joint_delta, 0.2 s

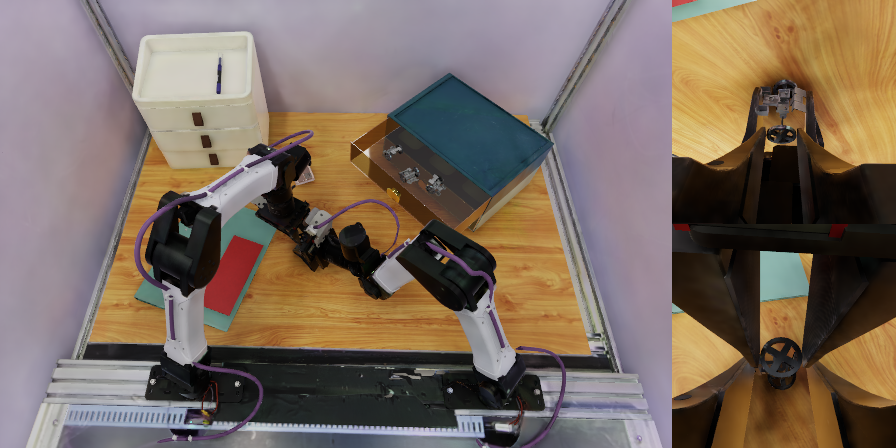R joints 48 124 51 59 -11 -6, 325 105 27, 49 84 -24, 87 -49 6, 45. L joints -25 116 91 -65 0 -85, 329 111 64, 1 0 -100, 86 -51 1, 24. Camera -164 1 957, 51 2 -86, 3 -100 -1

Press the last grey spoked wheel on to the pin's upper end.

R500500500500500499495 L499501488514500500493
